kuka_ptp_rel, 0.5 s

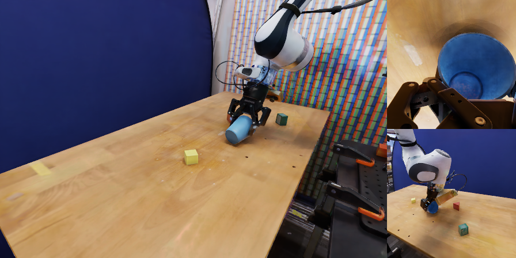R joints -53 33 41 -135 14 158 -110, 498 -12 36, 6 43 -90, -99 17 1, 72. Camera 242 600 330, 54 -73 -41, -79 -61 3

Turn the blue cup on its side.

PTP_REL {A1 -1.54, A2 2.03, A3 0.72, A4 0.73, A5 -0.34, A6 -0.53, A7 -1.05}
GRIP(32.0)
